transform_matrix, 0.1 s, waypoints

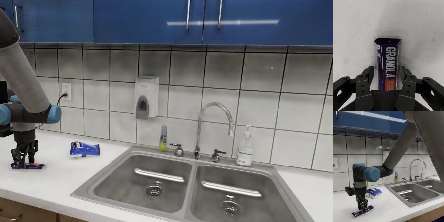R 440 334 27, 0 0 -100, 95 30 0, 48. Camera -156 -447 429, 96 23 -17, 25 -97 6
matrix: -0.297 0.955 0.004 0.440 0.955 0.297 -0.004 0.334 -0.005 0.003 -1.000 0.027; gripper: 0.048

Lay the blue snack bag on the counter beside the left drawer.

matrix: -0.298 0.954 -0.001 0.439 0.954 0.298 -0.006 0.334 -0.006 -0.002 -1.000 0.037; gripper: 0.085
